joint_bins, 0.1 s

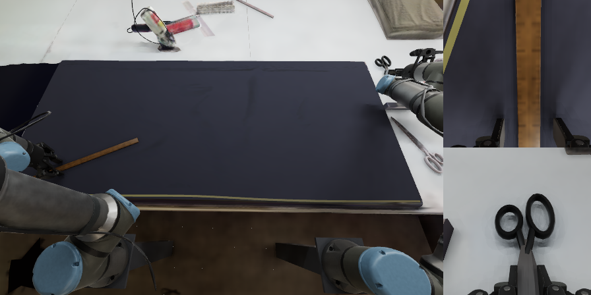R joints -114 -153 -61 -14 107 -18, 850 -830 25, 72 0 -69, 1 -100 0, 22. L joints -31 -92 -135 -45 89 -57, 314 652 45, 1 1 -100, 91 42 1, 52. Camera 75 3 762, 42 1 -91, 2 -100 -1

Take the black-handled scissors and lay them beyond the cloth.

128 128 128 128 128 128 17 128 128 128 128 128 128 140
